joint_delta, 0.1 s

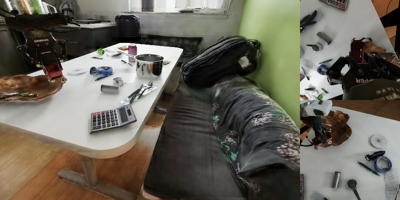R joints 14 2 0 -152 -5 160 -59, 431 102 130, 9 -3 -100, -97 23 -9, 50. Camera 265 -509 318, 66 55 -51, 65 -76 3

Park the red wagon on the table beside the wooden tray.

R470542482545554471477460
